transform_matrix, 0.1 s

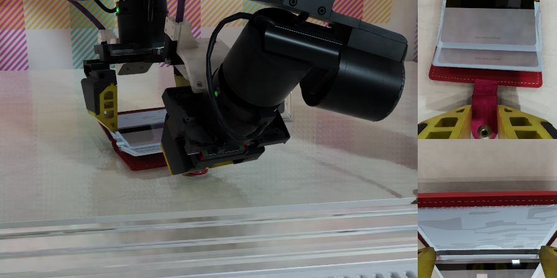R 256 42 28, -11 -4 -99, 30 -95 1, 84. L 141 4 14, 66 26 -70, 35 -94 -1, 19. Camera -373 65 197, 94 -14 -30, -14 -99 0
right matrix: 0.947 0.302 -0.109 0.256 0.299 -0.953 -0.042 0.042 -0.117 0.008 -0.993 0.028; gripper: 0.084
left matrix: 0.659 0.354 0.663 0.141 0.242 -0.935 0.258 0.004 0.712 -0.009 -0.702 0.014; gripper: 0.019

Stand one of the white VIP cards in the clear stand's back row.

right matrix: 0.950 0.302 -0.082 0.274 0.300 -0.953 -0.032 0.048 -0.088 0.006 -0.996 0.033; gripper: 0.080
left matrix: 0.669 0.362 0.649 0.134 0.255 -0.932 0.256 0.001 0.698 -0.006 -0.716 0.015; gripper: 0.000
